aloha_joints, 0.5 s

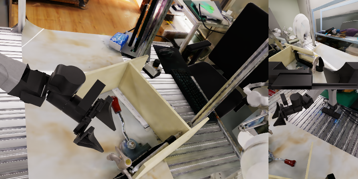R joints -17 113 85 14 21 12, 545 -220 206, 76 -60 -23, -64 -76 -12, 73. Camera 325 -509 765, 45 57 -68, 89 -30 34
[-0.296, 1.969, 1.483, 0.241, 0.364, 0.216, 0.99]

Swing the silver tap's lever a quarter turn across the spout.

[-0.308, 2.156, 1.721, 0.112, 0.455, 0.230, 0.99]
